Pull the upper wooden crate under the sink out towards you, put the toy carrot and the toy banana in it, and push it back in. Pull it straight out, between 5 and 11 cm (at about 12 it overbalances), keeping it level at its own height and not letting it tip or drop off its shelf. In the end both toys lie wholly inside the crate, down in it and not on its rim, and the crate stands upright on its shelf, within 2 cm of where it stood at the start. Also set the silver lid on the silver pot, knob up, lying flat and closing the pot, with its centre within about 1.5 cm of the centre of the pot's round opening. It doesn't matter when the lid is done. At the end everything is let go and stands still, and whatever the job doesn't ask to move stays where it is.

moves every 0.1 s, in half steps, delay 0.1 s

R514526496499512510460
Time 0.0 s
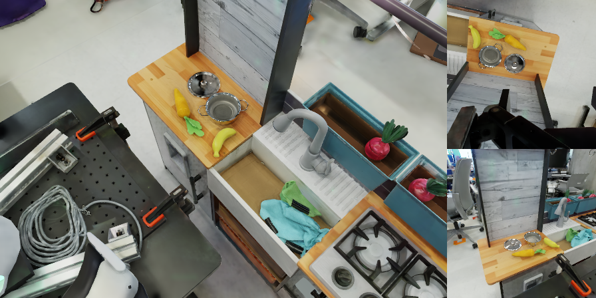C562 R454588395502599512419495558089e389503288

R527552493500524520460
R527550493500522520460
R535564492501528524460
R537570493503534526470
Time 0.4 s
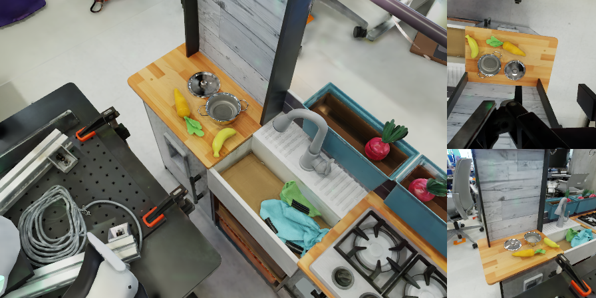C562 R457595393495599511425489565054e392503291

R528552499502528520480
R534558496503530522491
R534564496503536526500
R528548499502528520500
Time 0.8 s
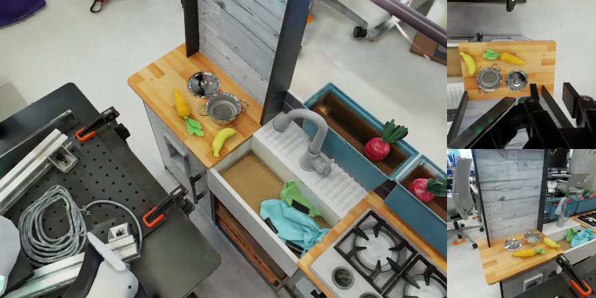C562 R461604392485598513438480576034e398504295

R533558494503532522500
R536564496503536524500
R530548498502530520500
R533558494503532522500
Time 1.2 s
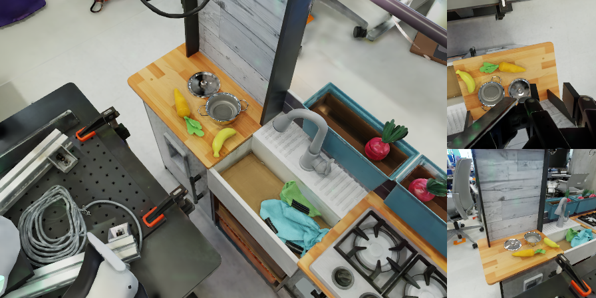C562 R465614390476596516452474584034e403505299

R535564494503536524500
R530548498502530520500
R536556496503532522500
R538562495503536524500
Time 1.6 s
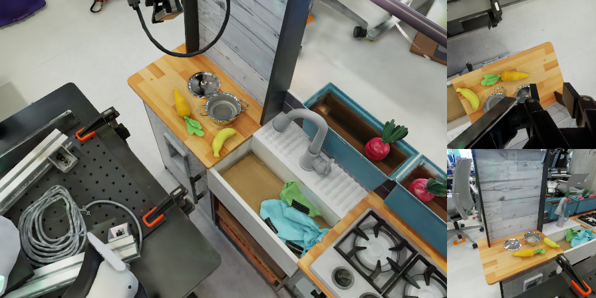C562 R468623387469593521468469590034e409507303

R532546500502530518500
R536556496502532520500
R538562495503536522500
R532548498502530518500
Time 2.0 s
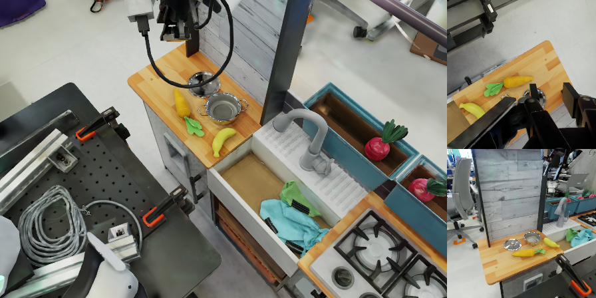C562 R472631386463589527486466593034e416509306

R537558493500534520500
R539564493501538522500
R534548498502530518500
R535558494502532520500
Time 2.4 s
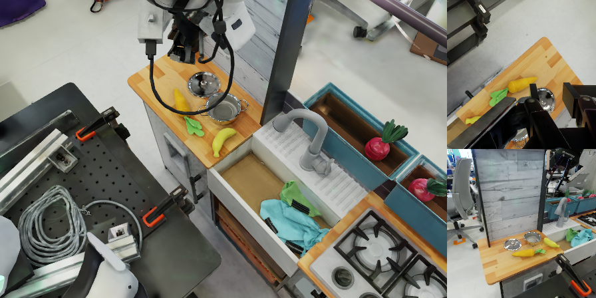C562 R475641383459585534504465594034e422513309

R539564491503538522500
R532550496502530518500
R535560490500534518500
R537566489500538520500
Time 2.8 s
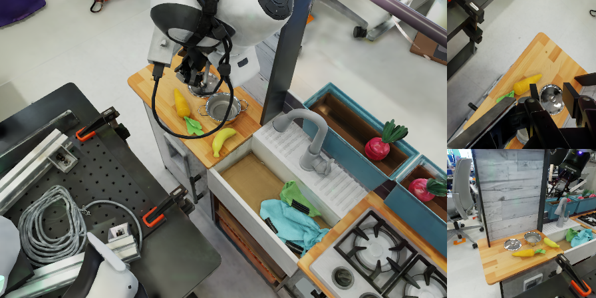C562 R479649380456580541522466591034e429517312

R532550494500530516500
R535560490500534518500
R539566489501538522500
R533552494502532518500
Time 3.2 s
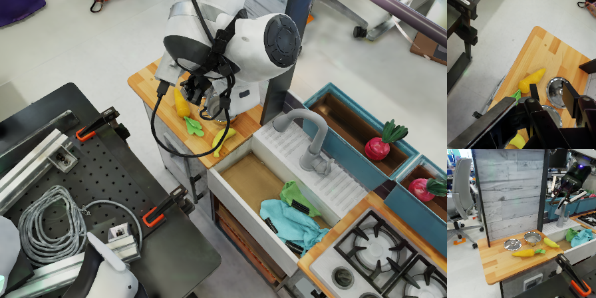C562 R482658378456576548540468586034e436521313

R535562488500534518500
R536568485500538520500
R529550492500532516500
R533560488500534518500
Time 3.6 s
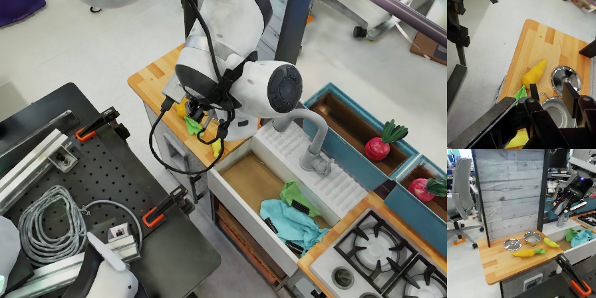C562 R485668375457572555556473578034e442527314

R536568485500540520500
R531552490500532516500
R532564484500534518500
R534570484500540520500
